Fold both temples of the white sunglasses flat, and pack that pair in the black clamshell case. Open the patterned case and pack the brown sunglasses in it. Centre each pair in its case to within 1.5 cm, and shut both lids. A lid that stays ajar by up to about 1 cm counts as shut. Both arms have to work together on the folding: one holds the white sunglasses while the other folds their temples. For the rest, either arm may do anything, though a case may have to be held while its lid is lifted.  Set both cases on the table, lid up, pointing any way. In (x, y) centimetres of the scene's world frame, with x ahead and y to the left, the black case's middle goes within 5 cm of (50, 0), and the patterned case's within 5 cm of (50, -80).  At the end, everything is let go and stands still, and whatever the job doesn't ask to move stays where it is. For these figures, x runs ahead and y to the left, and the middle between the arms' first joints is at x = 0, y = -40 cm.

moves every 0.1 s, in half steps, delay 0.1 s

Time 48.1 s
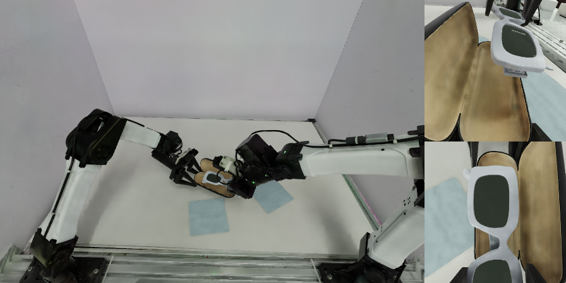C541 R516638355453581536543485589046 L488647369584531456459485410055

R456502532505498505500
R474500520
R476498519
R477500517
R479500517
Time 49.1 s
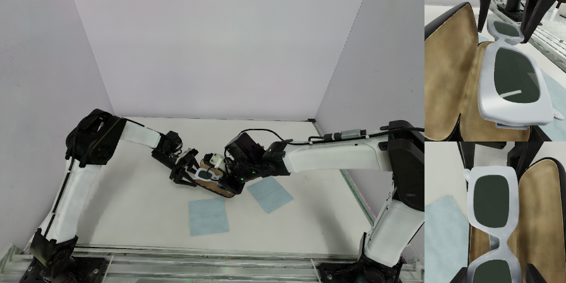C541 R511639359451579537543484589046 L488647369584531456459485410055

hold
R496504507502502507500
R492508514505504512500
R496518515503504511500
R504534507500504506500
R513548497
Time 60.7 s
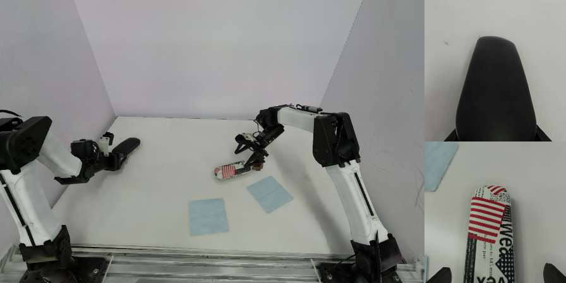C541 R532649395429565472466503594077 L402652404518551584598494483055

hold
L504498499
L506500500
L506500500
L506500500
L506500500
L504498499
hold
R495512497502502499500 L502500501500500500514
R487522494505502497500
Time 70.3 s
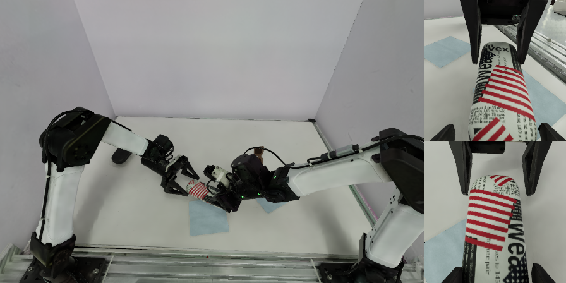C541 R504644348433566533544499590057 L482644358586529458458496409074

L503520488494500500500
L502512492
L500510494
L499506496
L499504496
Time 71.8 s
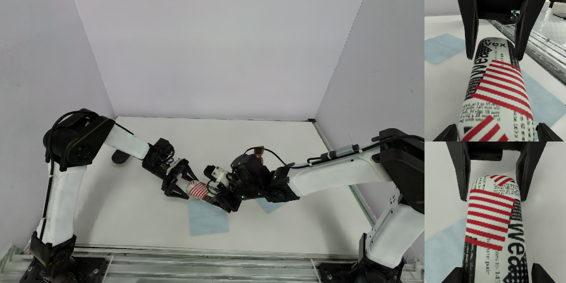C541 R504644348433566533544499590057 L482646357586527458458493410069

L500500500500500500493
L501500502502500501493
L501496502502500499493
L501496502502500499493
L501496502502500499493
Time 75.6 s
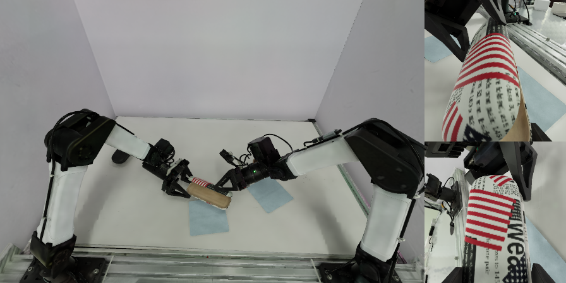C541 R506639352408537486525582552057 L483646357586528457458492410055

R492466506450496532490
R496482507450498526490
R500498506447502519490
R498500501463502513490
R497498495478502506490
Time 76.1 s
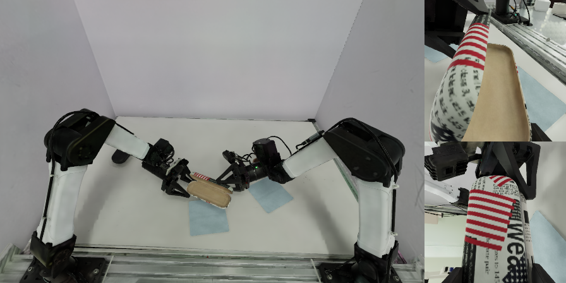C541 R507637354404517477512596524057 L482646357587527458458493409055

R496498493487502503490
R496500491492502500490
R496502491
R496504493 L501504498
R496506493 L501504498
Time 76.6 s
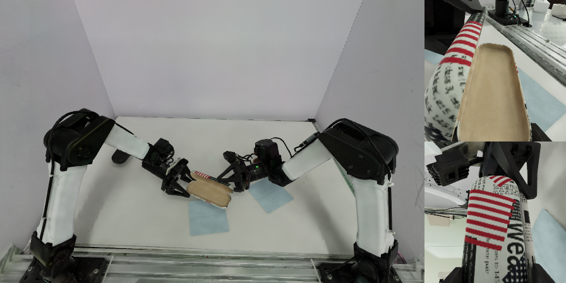C541 R507637354404515477510598519057 L482646357587526457458493410055

R494506492 L500504500
R495506495 L500504500
R495504495 L499504502
R495504497 L499504502
R495504497
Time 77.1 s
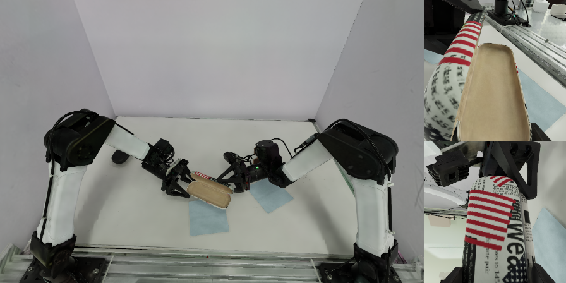C541 R507637354404515478511598519057 L482646356586526457458492410055

R497504497
R497504497 L501502502
R497502497 L501502504
R497502497 L501502504
R496502499 L501502504
R496502499 L501502504
R497502497 L501502504
R497502497 L501502504
R497502497 L501502504
R497502497501500498530 L501502504501500502490
R496502499501500498530 L501502504
R499502498500498500522 L501502504
R509500505 L498500508
R512500507 L495500509
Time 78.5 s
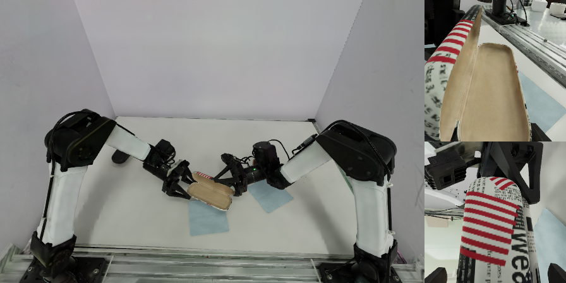C541 R504637352404516478512597519085 L483646356586527456457493410055

R509500505 L497500505
R509500505 L497500503
R506500500 L495502503
R522496495500496500500 L496502501
R539490494502496499500 L496502501
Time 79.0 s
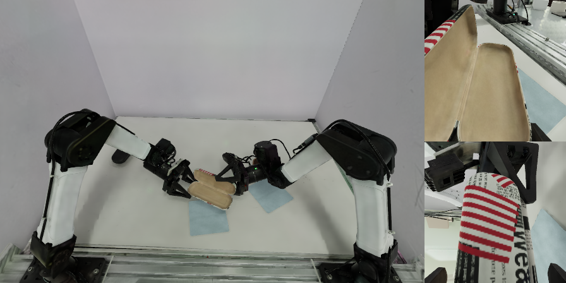C541 R506637353404516478511598519085 L483646356586528457457494410055

R556486492505498497500 L496502501
R568478487509498496500
R577466475519496493500
R583462466527496491500
R591478468529502470500
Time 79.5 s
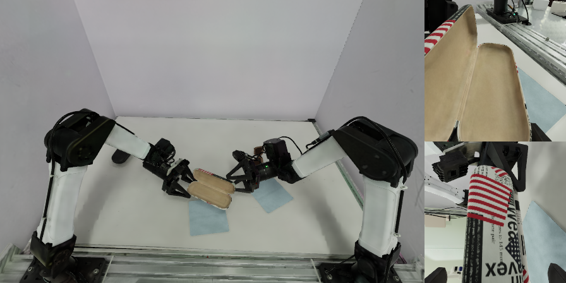C541 R517634355404520481515596526085 L483646356586528457457493410055

R594500473525510453500
R587528509522526427500
R581546544520542408500
R573542577524550403500
R571532591528554402500
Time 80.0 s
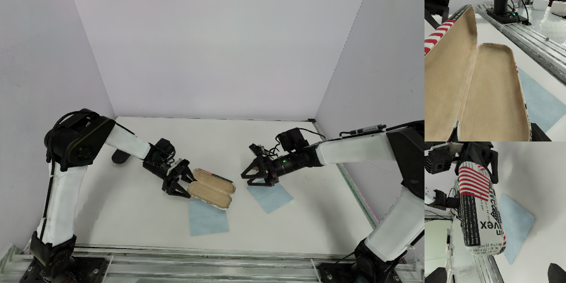C541 R531635359415553500550580534085 L483646356586528457457493410055

R570524593530554404500
R567516590529554406500
R568512588529556408500
R571518589527560408500
R576526587523562407500
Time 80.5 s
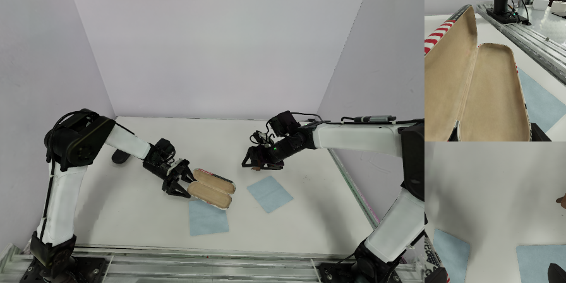C541 R538637376455583532589538526085 L483646356586528457457493410055

R579522583525564407500
R577516583527562408500
R576508580530562411500
R566510580530556419500
R556512577530552425500
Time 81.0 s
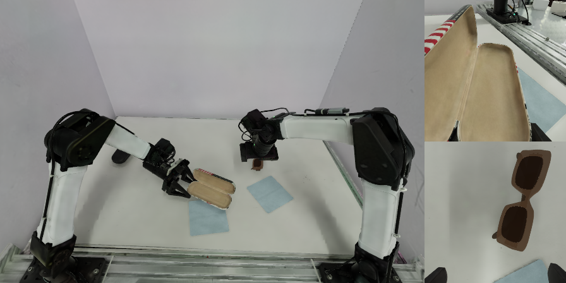C541 R544644393510587548599490499085 L483646356586528457457493410055

R551526557523540444500
R544534537517528461500
R538516512511518474500
R529492508511512482500
R521476508512508487500
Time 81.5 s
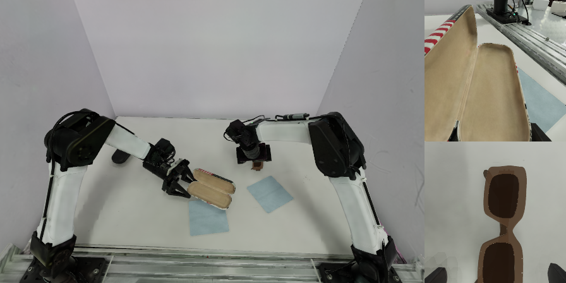C541 R547654400533581548594471485085 L483646356586528457457493410055

R519474507512508487500
R517474505511506489500
R517476505511506489500
R515478504509506490500
R514480504508504492500
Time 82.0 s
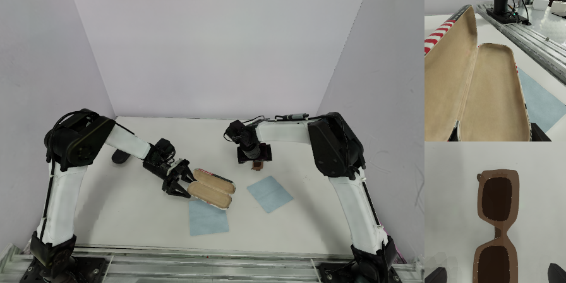C541 R549653401536579550593469482085 L483646356586528457457493410055

R508484502505502495500
R503488503
R500490500
R496492499
R496492499
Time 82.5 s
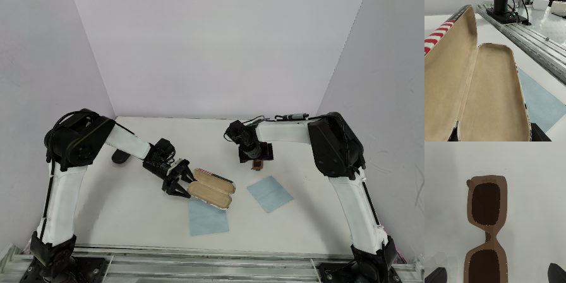C541 R550652401539576551592466480085 L483646356586528457457493410055

R496492499
R496492499
R496494499
R496494499
R496494499
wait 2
R499504498
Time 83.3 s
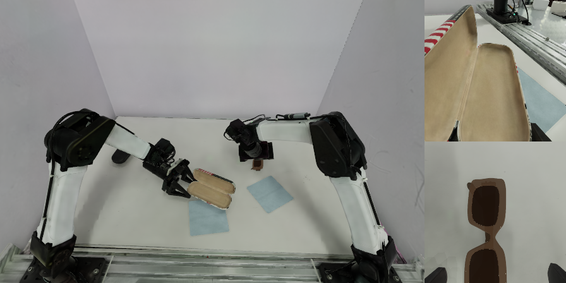C541 R550650401539576552592467480085 L483646356586528457457493410055

R499504498
R500504500
R501504498
R501504498
R501504498
R501504498
R493512502499502502492
R484522504503504505492
R484520504503504505484
R486528505503504505484
R490536508501502504488
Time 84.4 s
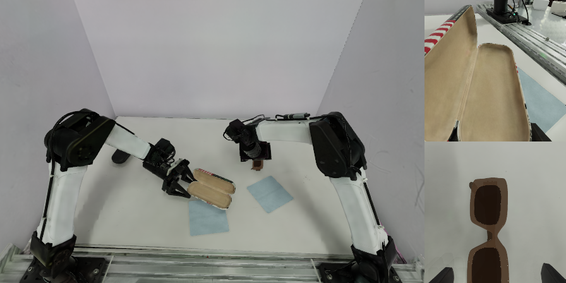C541 R549650401538576552592468479065 L483646356586528457457493410055

R494540509
R499546504
R506550502
R511556497495502497500
R514558493493502496500
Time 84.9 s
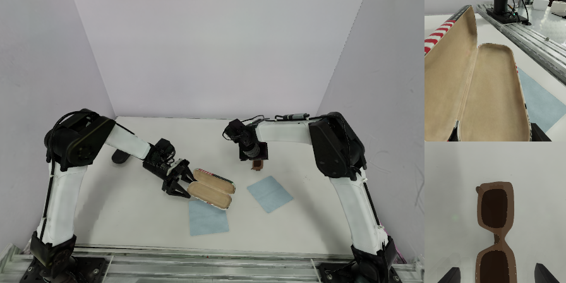C541 R548651402536576554593471478062 L483646356586528457457493410055

R514554495493502496500
R514552495493502496500
R511548497493502496500
R511546497493502496500
R511546497493502494500
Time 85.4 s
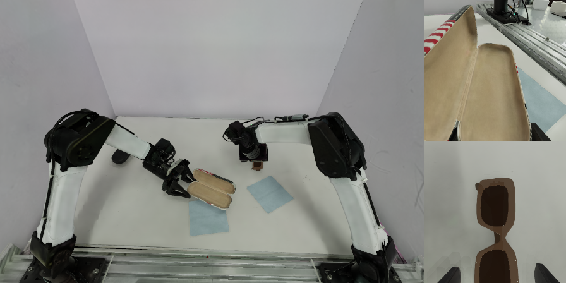C541 R548652402536576554593471478062 L483646356586528457457493410055

R511546497493502496500
R510544494493502496500
R507530496495502497500
R506512500
R503498503
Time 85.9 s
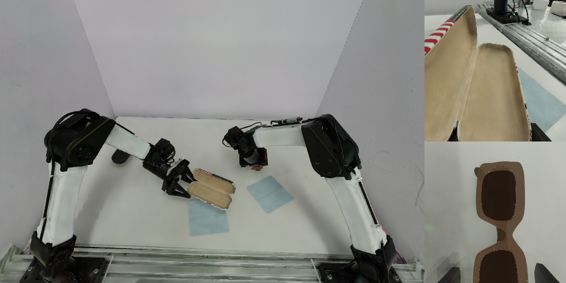C541 R549659401538577551592468479062 L483646356586528457457493410055

R501492504
R499494502
R499494502
R498494501
R498494501
R498494501
R498494501
R498494501
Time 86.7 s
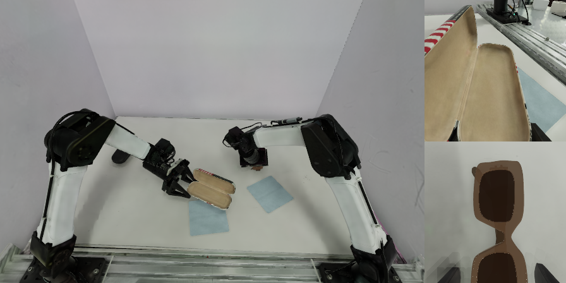C541 R549659401539577551592468478062 L483646356586528457457493410055

R498494501
R498494501502498501495
R498494501502498501495
R498494501502498501492
R499494502502500501492
R499494502500500500492
R500494500500500500492
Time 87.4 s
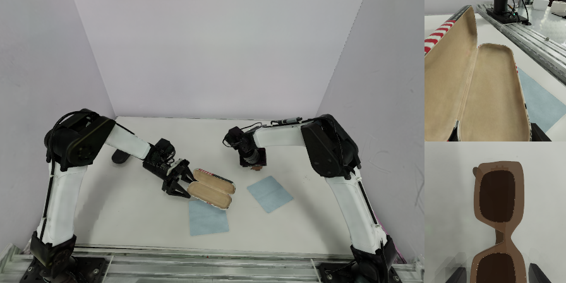C541 R549659401538577551592468478049 L483646356586528457457493410055

R500496500500500500492
R500496500500498500492
R500496500500500500495
R500496500500500500495
R500496500500500500506
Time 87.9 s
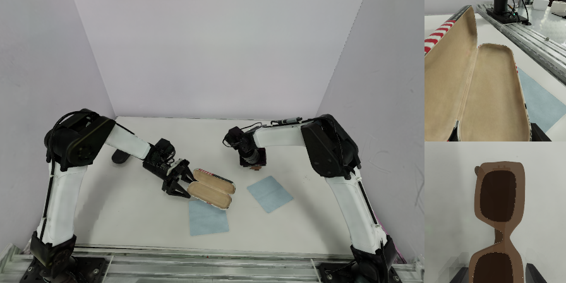C541 R549659401538577551592468478046 L483646356586528457457493410055

R500496500
R500496500
R500496500
R500496500
R500496500
R500496500
R500496500
hold
R499496502
R499496502
R497496503
R497496503
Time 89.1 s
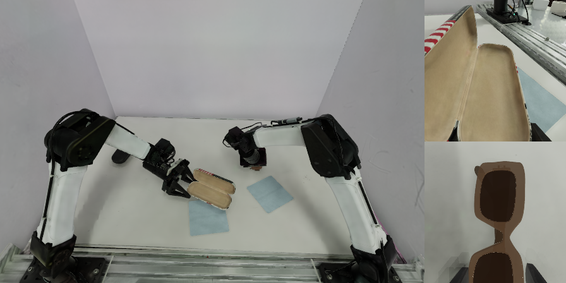C541 R550659401539577551592467479046 L483646356586528457457493410055

R497496503
R497498503
hold
R501478496500498500500
R506456491497498497500
R503424482495492497500
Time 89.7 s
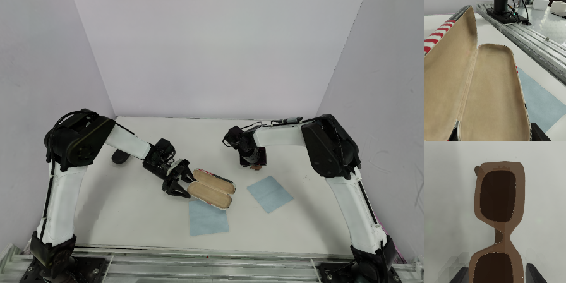C541 R550657401539577551592468478046 L483646356586528457457493410055

R496398476495486497500
R484378460494476498500
R473372447494466498500
R456378426492452498500
R447388413490444497500
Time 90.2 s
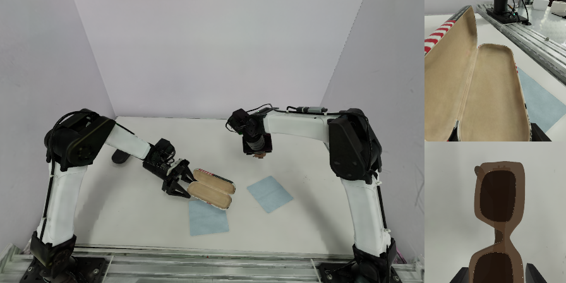C541 R547632396530576557595471489046 L483646356586528457457493410055

R443410402488436497500
R447434395487434494500
R448462391486432490500
R446480390487430488500
R444496392486430490500
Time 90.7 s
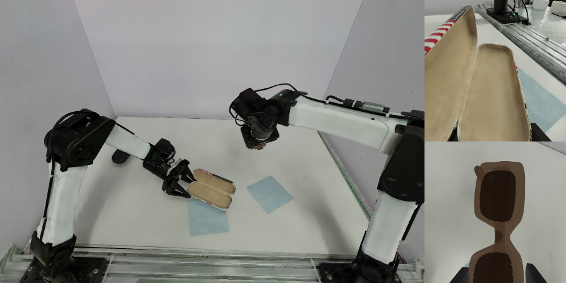C541 R537609378504576565594474524046 L483646356586528457457493410055

R442504393488430491500
R439514395489430493500
R435520396493430494500
R430534398495428497500
R423540401496428501500
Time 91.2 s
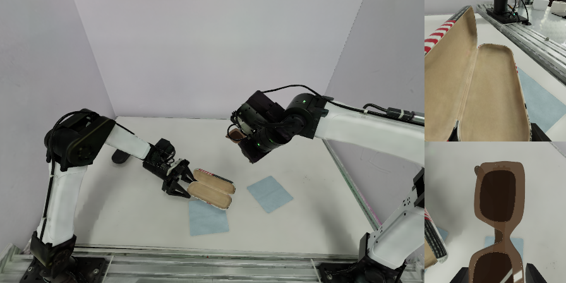C541 R528605358480578559575474560046 L483646356586528457457493410055

R418558404497430503500
R413570406500430506500
R419598414500438506500
R427616425500444506500
R434616453499458504500
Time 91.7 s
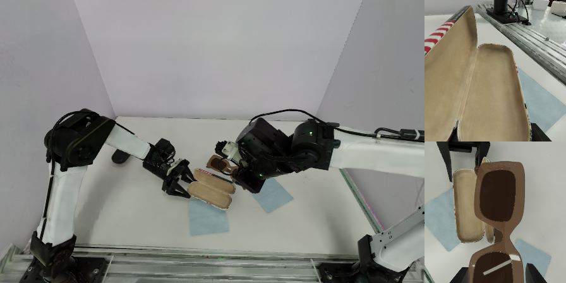C541 R519617341460580546548476584046 L483646356586528457457493410055

R437606479499468504500
R431582509499480504500
R429580525500486500500
R435580532497492495500
R438570539497494497500
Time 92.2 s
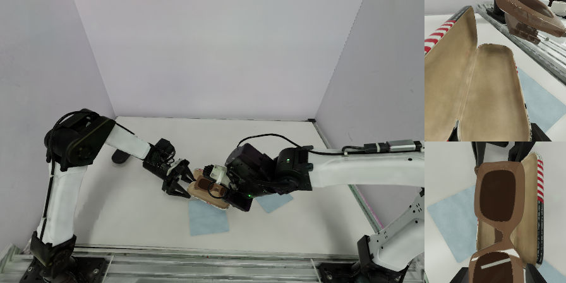C541 R512631340457581540537476590046 L483646356586528457457493410055

R446542533
R457522522500494506500
R469514508500494506500
R474514503501494504500
R477516502499494504500
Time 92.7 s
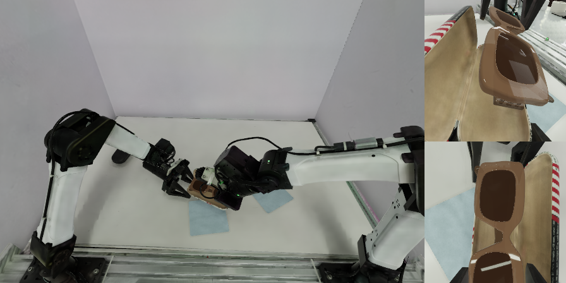C541 R508635344458581540537476590046 L483646356586528457457493410055

R477516502499494504500
R481516501
R487514503
R493506502
hold
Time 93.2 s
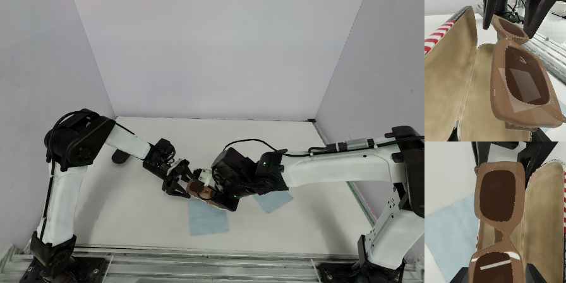C541 R505637344455581538535476591046 L483646356586528457457493410055

hold
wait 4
R498508506503502505500
R494514515506504510500
R498524516506506510500
R509536513503506505500
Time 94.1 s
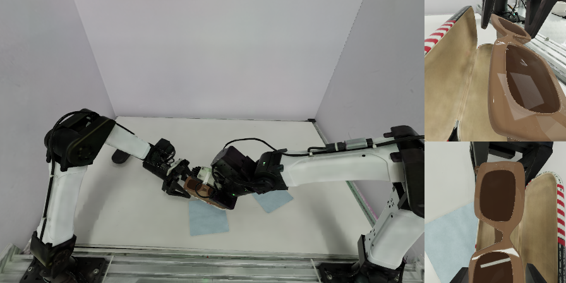C541 R502635346451577541537476590046 L483646356586528457457493410055

R517546505
R518542503
R518540501
R519540497500502494500
R524544496498502493500
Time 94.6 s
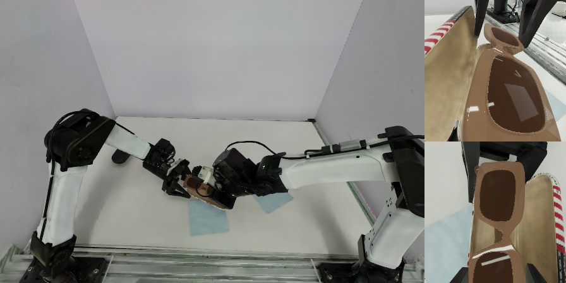C541 R503638348450576542539476589046 L483646356586528457457493410055

R524546494496502491500
R524542496496502491500
R520536495498502491500
R520532493498500493500
R519530493498500493500
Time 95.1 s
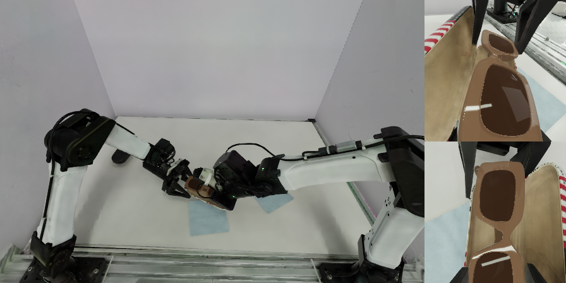C541 R504640348451576542539476589046 L483646356586528457457493410055

R519530493498500493500
R519530493498500493500
R519526493498500493500
R512516495
R504506499
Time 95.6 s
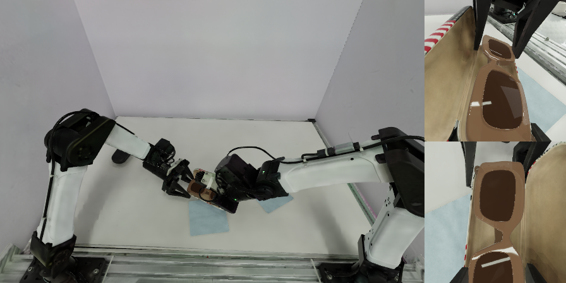C541 R506644347453578541538476589046 L483646356586528457457493410055

hold
hold
R501504502506502500500
R505506505510502501500
R505506505510502501500
R505502505509502498500
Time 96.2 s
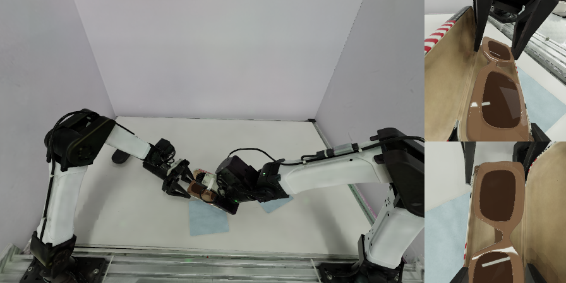C541 R506645347452577542538475589046 L483647356586528457457493410055

R505498505507502498500 L502496501
R505496505507502498500 L502496501
R507496506507504498500 L502496501
R505496505505504497500 L502496501
R507496506505504497500 L502496499
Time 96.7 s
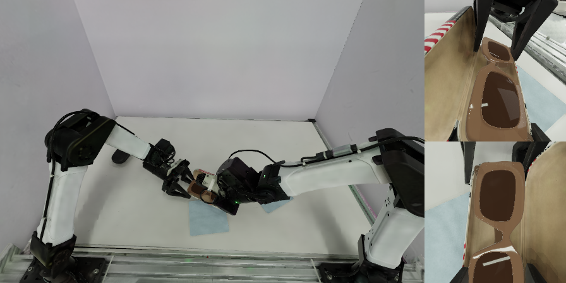C541 R506645347452576543538474589046 L483647356586528457457493410055

R505496505 L502496501
R505498503 L501496498
R504498501 L501496498
hold
hold
